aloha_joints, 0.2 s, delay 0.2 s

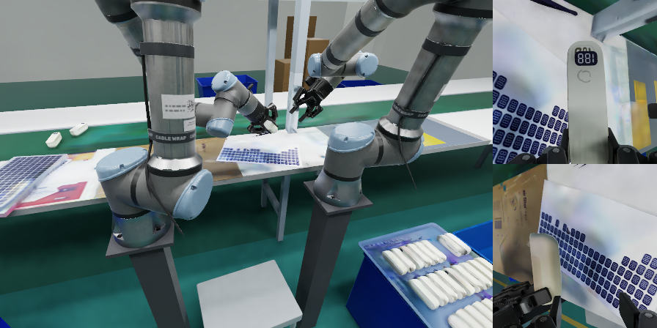R joints -96 -79 -135 -62 133 -8, 327 -290 168, -1 68 -73, -1 -73 -68, 58. L joints -123 -101 -140 13 67 -50, 300 -176 139, 31 -66 -68, 0 -71 70, 34. Camera -525 142 511, 82 -21 -53, -25 -97 0
[-2.155, -1.755, -2.435, 0.220, 1.174, -0.875, 0.39, -1.672, -1.379, -2.357, -1.078, 2.313, -0.144, 0.66]

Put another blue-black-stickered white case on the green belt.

[-1.851, -1.473, -2.503, -0.201, 1.088, -0.527, 0.00, -2.080, -1.460, -2.166, -1.446, 2.118, -0.624, 0.66]
